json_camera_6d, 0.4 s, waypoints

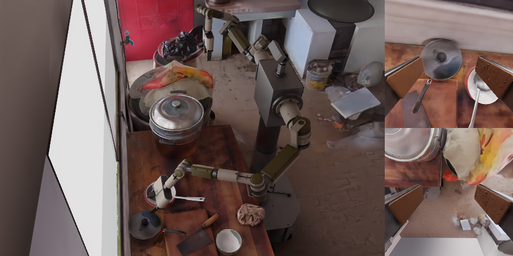R 100 -479 2453, 0 72 70, -17 -69 71, 84. L -218 406 1991, -53 63 57, -21 -75 63, 84. Camera 1932, 0 -72 -70
{"right": {"position": [0.100, -0.479, 2.453], "rotation": [-0.985, 0.119, -0.124, -0.172, -0.687, 0.706], "gripper": 0.084}, "left": {"position": [-0.218, 0.406, 1.991], "rotation": [-0.823, -0.212, -0.527, -0.213, -0.745, 0.632], "gripper": 0.084}}

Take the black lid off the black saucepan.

{"right": {"position": [0.100, -0.479, 2.453], "rotation": [-0.985, 0.119, -0.124, -0.172, -0.687, 0.706], "gripper": 0.084}, "left": {"position": [-0.224, 0.477, 2.032], "rotation": [-0.807, -0.319, -0.497, -0.157, -0.695, 0.702], "gripper": 0.084}}
